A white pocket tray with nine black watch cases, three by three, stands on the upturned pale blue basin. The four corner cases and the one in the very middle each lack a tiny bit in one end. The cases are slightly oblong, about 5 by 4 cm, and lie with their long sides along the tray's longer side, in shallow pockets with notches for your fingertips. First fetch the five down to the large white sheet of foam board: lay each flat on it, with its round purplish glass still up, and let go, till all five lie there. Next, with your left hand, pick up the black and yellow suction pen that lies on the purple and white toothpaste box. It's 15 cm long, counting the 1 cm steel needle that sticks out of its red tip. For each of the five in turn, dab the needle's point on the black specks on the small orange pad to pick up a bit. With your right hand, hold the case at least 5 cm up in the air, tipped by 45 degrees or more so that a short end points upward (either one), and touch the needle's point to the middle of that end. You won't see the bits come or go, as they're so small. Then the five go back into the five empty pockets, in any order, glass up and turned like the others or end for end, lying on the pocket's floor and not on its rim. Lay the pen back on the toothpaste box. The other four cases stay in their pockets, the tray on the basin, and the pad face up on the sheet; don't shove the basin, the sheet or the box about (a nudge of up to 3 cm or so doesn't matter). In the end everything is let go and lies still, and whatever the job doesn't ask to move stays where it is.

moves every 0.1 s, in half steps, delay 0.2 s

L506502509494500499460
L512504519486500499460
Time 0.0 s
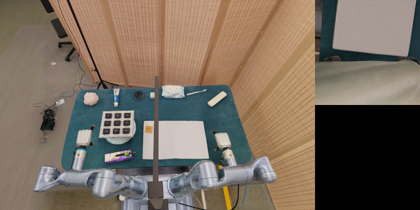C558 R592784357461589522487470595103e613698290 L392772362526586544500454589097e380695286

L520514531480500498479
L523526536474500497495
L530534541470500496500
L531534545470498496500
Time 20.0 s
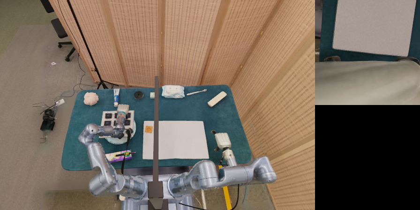C558 R592784357461589522487470595103e613698290 L439795413517599501502498600040e414700336

L500504498
L498504498
L498504498
hold
L500500500
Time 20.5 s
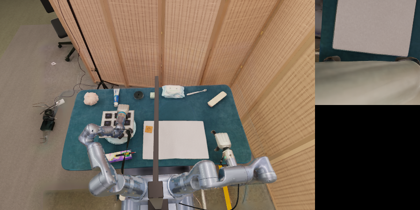C558 R592784357461589522487470595103e613698290 L439795413517599502502498600040e414700336

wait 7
L500498500
L500496500
L500496500
hold
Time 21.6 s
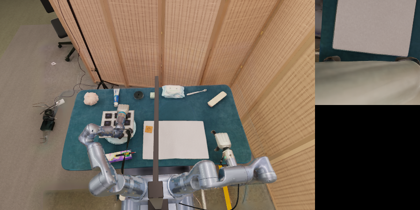C558 R592784357461589522487470595103e613698290 L439795413517599501501498600040e414700336

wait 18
L500492500
L500486500
L500478500
L500472500
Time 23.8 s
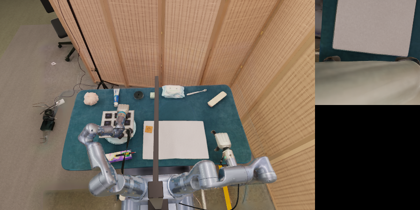C558 R592784357461589522487470595103e613698290 L439793413517599501502499600040e414698336

L500482502
L500494502
hold
hold
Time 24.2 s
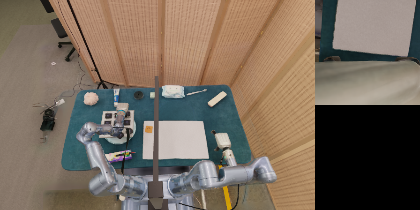C558 R592784357461589522487470595103e613698290 L439789413517599501502498600040e414695336

L511502498
L519502496
L534502493500504500490
L542502495
L553502493500504500490
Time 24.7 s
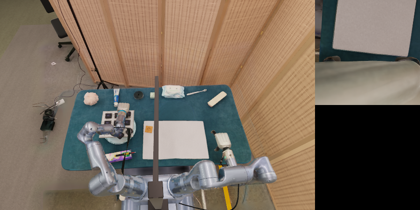C558 R592784357461589522487470595103e613698290 L442789412516599501502498600040e416696337

L557502492500504498490
L564506487500506498490
L566510486
L569514482498506500490
